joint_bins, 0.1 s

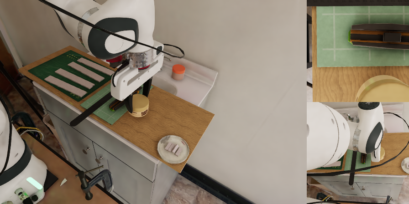R joints -10 -16 -16 -160 -9 147 -59, 347 -161 80, 1 1 -100, 100 -5 1, 69. Camera -36 -420 533, 63 34 -70, 53 -85 7

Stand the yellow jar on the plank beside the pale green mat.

128 130 128 128 128 130 127 172
